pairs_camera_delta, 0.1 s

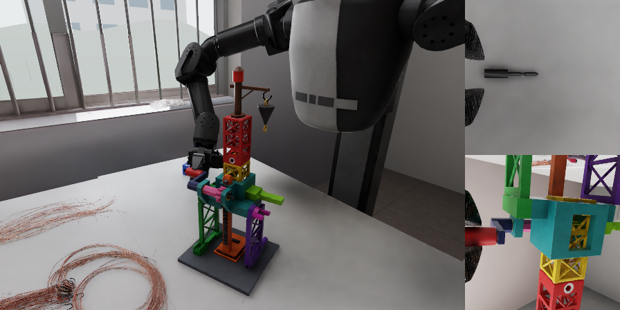R -92 44 655, 0 16 -99, 15 -98 -15, 21. L 541 229 544, -22 94 24, -51 -32 80, 30. Camera 479, 1 -93 -38

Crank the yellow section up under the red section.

R: position x=-1 y=+3 z=+1 rotation rx=+0.1 ry=+0.1 rz=+0.1 grip=-15 | L: position x=+0 y=+0 z=+0
